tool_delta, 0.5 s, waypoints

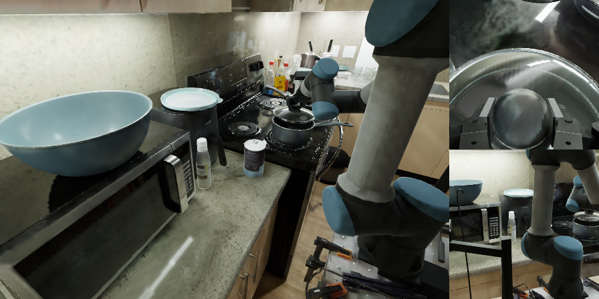R 322 360 942, -4 71 70, 100 0 5, 37. Camera 533, 0 53 85, 100 0 0

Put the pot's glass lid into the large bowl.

R522363388517503482463
